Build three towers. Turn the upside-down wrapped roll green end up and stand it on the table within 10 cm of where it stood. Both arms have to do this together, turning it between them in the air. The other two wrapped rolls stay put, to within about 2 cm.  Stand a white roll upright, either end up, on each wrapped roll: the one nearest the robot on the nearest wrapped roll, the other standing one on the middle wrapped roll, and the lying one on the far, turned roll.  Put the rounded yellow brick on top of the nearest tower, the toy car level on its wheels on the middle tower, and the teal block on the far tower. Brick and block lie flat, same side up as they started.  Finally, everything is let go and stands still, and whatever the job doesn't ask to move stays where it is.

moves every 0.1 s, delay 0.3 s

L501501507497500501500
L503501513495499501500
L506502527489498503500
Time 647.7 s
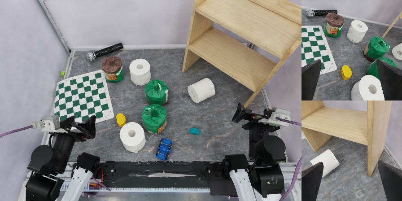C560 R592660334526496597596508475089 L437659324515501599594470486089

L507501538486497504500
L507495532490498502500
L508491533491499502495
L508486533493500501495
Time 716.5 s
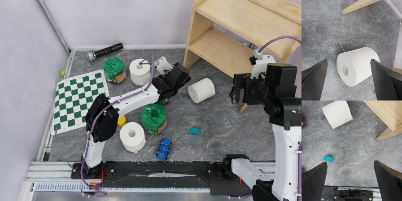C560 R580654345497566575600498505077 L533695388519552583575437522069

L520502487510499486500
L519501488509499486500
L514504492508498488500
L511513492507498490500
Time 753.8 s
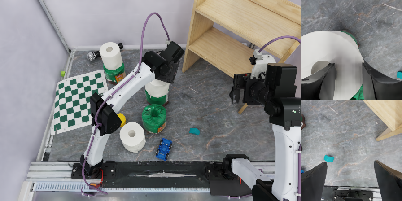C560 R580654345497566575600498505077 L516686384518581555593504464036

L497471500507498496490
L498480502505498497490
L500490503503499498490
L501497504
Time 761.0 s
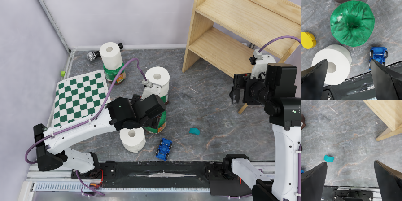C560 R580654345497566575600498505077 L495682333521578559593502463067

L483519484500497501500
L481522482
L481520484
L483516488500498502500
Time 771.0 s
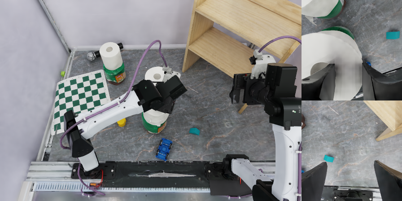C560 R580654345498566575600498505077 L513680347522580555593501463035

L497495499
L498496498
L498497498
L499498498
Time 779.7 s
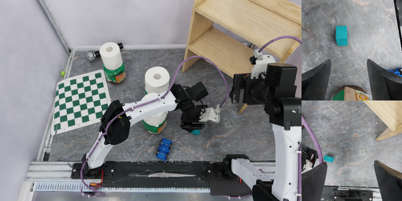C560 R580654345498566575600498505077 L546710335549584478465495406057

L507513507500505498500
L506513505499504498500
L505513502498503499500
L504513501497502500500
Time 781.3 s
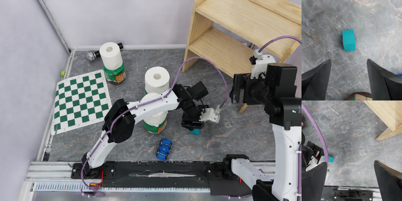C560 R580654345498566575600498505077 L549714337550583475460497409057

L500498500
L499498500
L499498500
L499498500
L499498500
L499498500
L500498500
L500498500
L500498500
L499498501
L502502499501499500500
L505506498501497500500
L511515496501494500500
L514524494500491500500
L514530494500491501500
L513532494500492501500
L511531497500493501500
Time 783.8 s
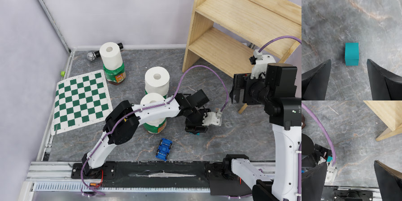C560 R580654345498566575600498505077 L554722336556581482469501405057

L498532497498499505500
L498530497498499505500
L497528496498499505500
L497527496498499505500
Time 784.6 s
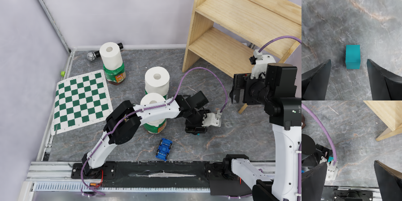C560 R580654345498566575600498505077 L554725336556581483469501405057

L499504499500499501460
L500498499500500500460
L500498499500500500476
L500498499500500500476
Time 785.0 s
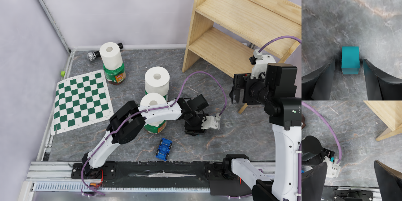C560 R580654345498566575600498505077 L554732336553583482470498405035

L500498499500500500476
L500498499
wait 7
L500493499
L500488499
L499475500
L499463501
L498449507500497497490
L497440513501495494490
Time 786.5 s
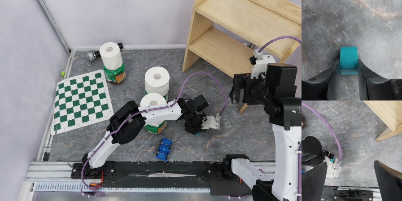C560 R580654345498566575600498505077 L554732335552583482470498405025

L494442514501494493490
L492437518501492491490
L491436524501489490490
L488434528500487489490
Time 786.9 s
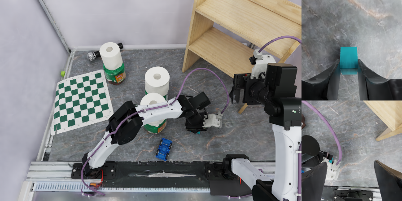C560 R580654345498566575600498505077 L553725335551584481471496404025

L492446522500490491490
L491446521500490491490
L490446521501489491490
L486442523500488491490
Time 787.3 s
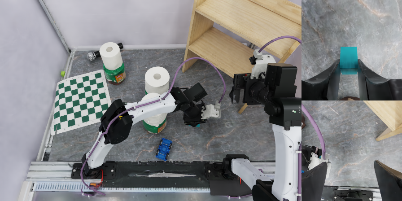C560 R580654345498566575600498505077 L550713340557581486480498402025

L488447521501490491490
R497502498499500500500 L486444523502489491490
R494503497498501500500 L484444523502488492490
R492505496497501501500 L480442525502486493490
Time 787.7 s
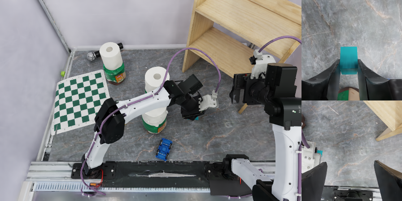C560 R580654345498566575600498505077 L547702345562578492491497400025

R494505495497502501500 L483449523502488493490
R491509493495504501500 L480449523503487493490
R486514490493506501500 L477449523502486494490
R481518487491506501500 L474446526502484495490
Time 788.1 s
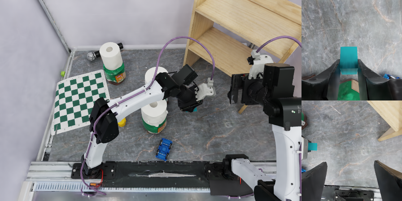C560 R578654345496566575600499506077 L544693350565576498500497400025

R489517489491508501500 L478451523503487495490
R490520489491510500500 L474453523503486495490
R487523489490511500500 L470455522503485496490
R480527487489510499500 L467452526503483496490
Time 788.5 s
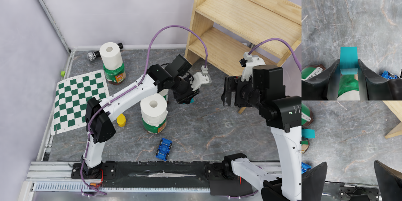C560 R572656342494569572600501508077 L539684356567574506512497401025

R487523490491510499500 L472456523503486495490
R488525490492512498500 L469457523503485496490
R486526489493512498500 L466460523503484497490
R479529486492511498500 L462459526503482497490
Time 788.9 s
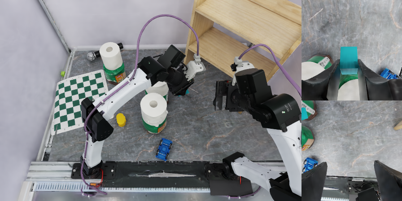C560 R565660339494574567600503505077 L533676362566573515525497403025

R486523489494510498500 L468465522503485497490
R488524490495512497500 L466469523503484498490
R487526488495512496500 L463471523503484498490
R481529484495511496500 L459468527503482498490
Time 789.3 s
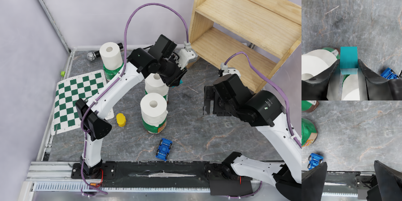C560 R557667336497579561600504501077 L526668369565572525538497408025

R487524488496509496500 L465472523503485498490
R489525489497510495500 L464474524504485498490
R488524487498511495500 L464482524502485499490
R483529484498510495500 L459485528502483500490
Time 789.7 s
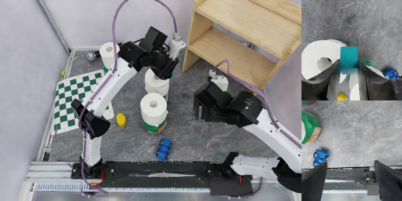C560 R547676332500583556600503495077 L515661376560571536553498415025

R489525487498508494500 L464484525503485499490
R491524488499510495500 L465488527503485499490
R489523487500510495500 L465493526502486500490
R484528483500509494500 L459492530502484500490
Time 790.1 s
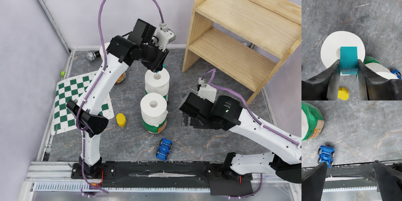C560 R540681328503585553600503491077 L507658382556571543563498422025

R491524487500508494500 L465491526502487499490
R492524488500509494500 L465493527503487499490
R490522487501509496500 L465498527502487500490
R484527483501508495500 L460500531502486500490
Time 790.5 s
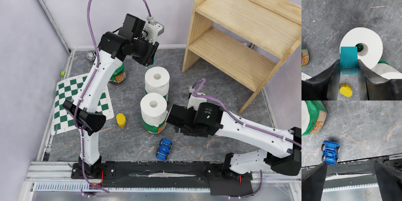C560 R532690323507587549599500485077 L496656389548571552574499433025

R490523486501507495500 L466500528502488500490
R490524488501508496500 L466501529502488500490
R488523487501509497500 L466502529503489500490
R483527482501508496500 L460501532504488499490
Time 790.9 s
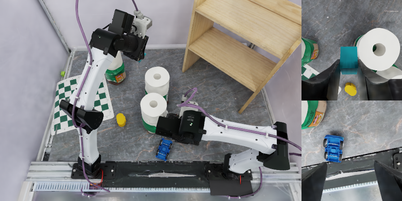C560 R527695318510588547598500480077 L488656394543571556580499440025

R488523485501507495500 L465498528505489499490
R487520487500507497500 L465500528505490499490
R486517488500507499500 L465499528506491499490
R482518485499507499500 L459499530506489499490
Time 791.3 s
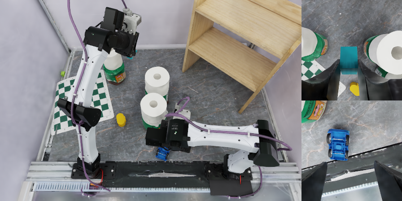C560 R519704313515587546596497474077 L476658402535572560587499451025

R485514487499505499500 L465496526506491499490
R489509490499505499500 L467495524507492499490
R495503493500504500500 L472497522507494499490
R497501494500503499500 L472500521506494499490
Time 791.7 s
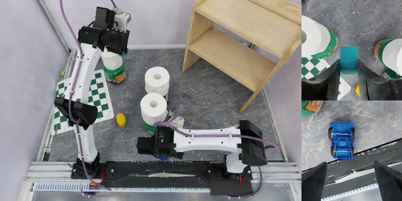C560 R514711310518588545595496469077 L466661407529571564591499459025

R498502494 L472495519507494499490
R499502494 L476490517508496499490
R501501495 L483488514508497499490
R503499496 L485487512507498499490
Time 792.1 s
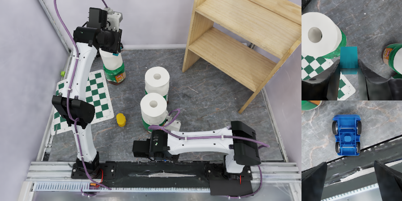C560 R511712309518588544594498465077 L460664411526572565593499464025

R504498497 L486487511507498499490
R504497497 L485488510507498499490
R505497497500500497500 L485489511507499499490
R505497497500500497500 L485490510506499499490
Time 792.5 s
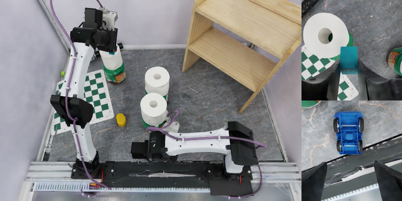C560 R510713308518588543594499465077 L455665413523571567595499468025

R506498498500500496500 L487487509507499499490
R507499498500500496500 L490486508507500499490
R507500499500500497500 L493486507506500500490
R506500500 L494486506506500500490
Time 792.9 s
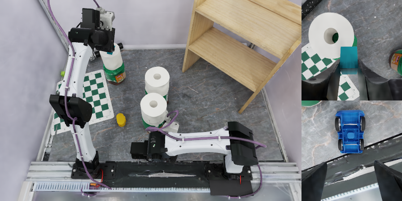C560 R510713308517588543594499465077 L452666415522570568595499470025

R504500500 L494486506506500500490
R503500500 L494485506506500500490
R502500500 L494486505506500500490
L496487504505501500490
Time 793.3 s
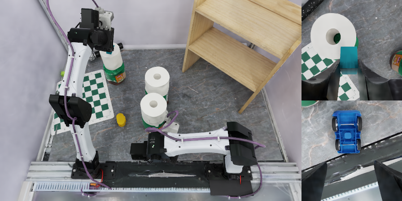C560 R511713308519588543594497465077 L452666415522570568595499470025

L498489503504501500490
L501491500503501500490
L501494499
L501498498
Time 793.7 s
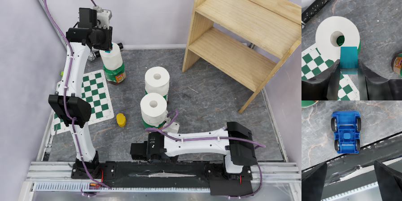C560 R511713308520588543594496465077 L451664417522568570596500471025

L501499498
L501499497
L501499498
L500500498
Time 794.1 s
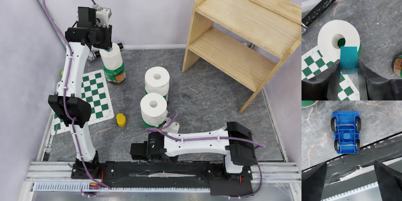C560 R511713308520588543593496465077 L451663417522567571595500470025

L500501498
L501502499
L501503499
L501503499
